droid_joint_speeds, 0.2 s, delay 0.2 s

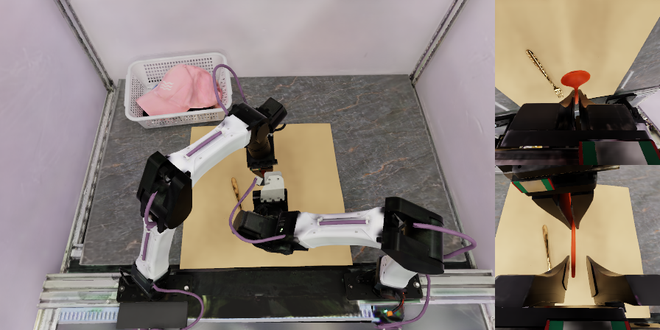R joints 74 97 56 -23 60 55, 218 -11 96, 89 -1 -46, 3 -100 8, 35. L joints -42 118 105 -66 4 -43, 288 1 121, 9 -18 -98, 1 -98 18, 6. Camera -140 38 963, 48 2 -88, -1 -100 -2

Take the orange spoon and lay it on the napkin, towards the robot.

[0.00, 0.00, -0.01, 0.01, 0.01, 0.00, 0.59, 0.00, 0.00, 0.00, 0.00, 0.00, 0.00, 1.00]
